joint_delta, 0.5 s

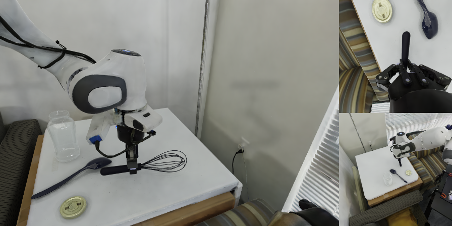R joints 23 55 -28 -91 36 137 25, 683 -25 61, 0 0 -100, 74 67 0, 22. Camera 334 -360 492, 76 47 -45, 54 -84 4

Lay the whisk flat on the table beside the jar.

R498451518404494554355478
